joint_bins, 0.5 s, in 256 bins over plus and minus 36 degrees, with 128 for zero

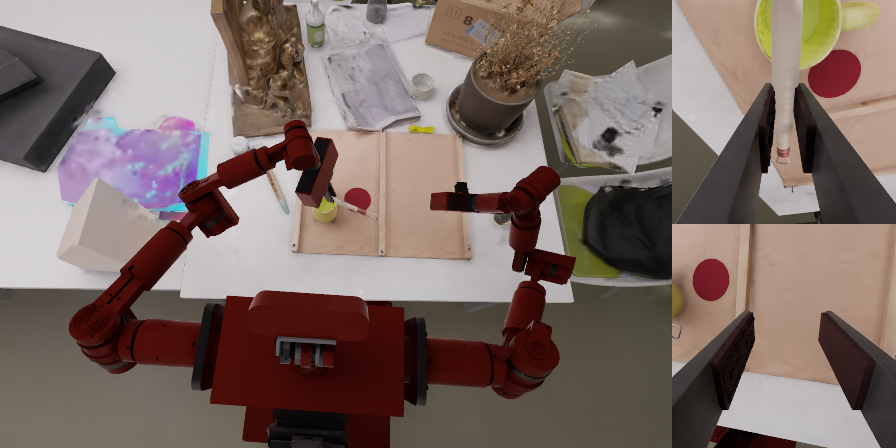R joints 157 -62 -104 -103 63 131 40, 405 -308 213, 34 24 -91, 9 -97 -22, 40. L joints -156 -109 152 -63 -60 95 -147, 423 -5 178, -7 -26 -96, 97 -25 0, 11. Camera -2 -32 1166, 33 1 -94, 6 -100 1

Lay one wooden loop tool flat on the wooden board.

129 117 129 135 115 128 152 108 128 128 128 128 128 128 128 0
